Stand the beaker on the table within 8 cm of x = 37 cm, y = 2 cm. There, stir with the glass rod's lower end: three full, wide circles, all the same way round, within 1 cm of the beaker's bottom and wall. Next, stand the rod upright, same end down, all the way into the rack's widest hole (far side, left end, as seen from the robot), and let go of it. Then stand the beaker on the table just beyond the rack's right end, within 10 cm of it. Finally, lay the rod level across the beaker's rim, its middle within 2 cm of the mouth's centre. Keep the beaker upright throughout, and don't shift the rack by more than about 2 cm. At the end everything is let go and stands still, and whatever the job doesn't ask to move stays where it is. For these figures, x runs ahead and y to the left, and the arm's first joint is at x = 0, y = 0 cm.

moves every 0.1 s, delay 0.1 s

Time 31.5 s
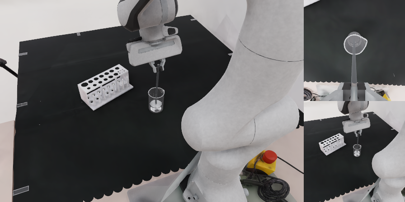C545 R512632420521591465589496545008e543517348

R500497518508497501493
R491497516507500505493
R486497512505503507493
R482497505502505509493
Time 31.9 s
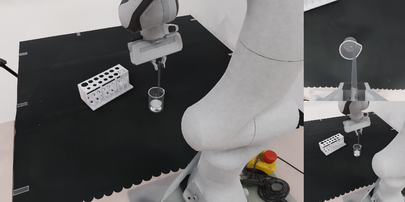C545 R512632425520594472589495546008e543517348

R478497499499508511493
R479497490495509510493
R482497484492508509493
R490497480490505505493
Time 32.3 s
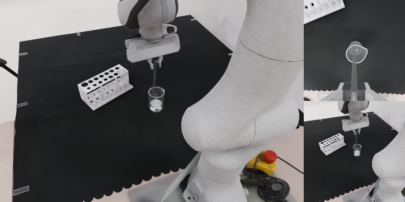C545 R507632424511595470592502540008e543517348

R497497476488503502493
R506497479489499498493
R511497483491497496493
R516497492495495494493
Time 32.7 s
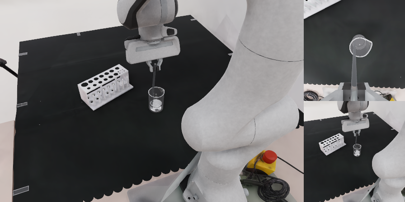C545 R508632419513592462592503539008e543517348

R520497500499492492493
R517497509503492494493
R513497514505494496493
R503497517507497500493
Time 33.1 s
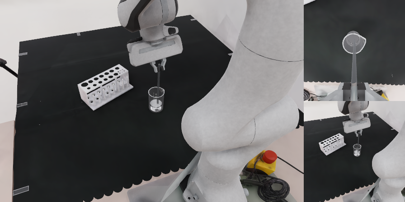C545 R513632421522591466589496545008e543517348

R495497518508499503493
R488497514506502506493
R484497509504504508493
R480497501500507510493
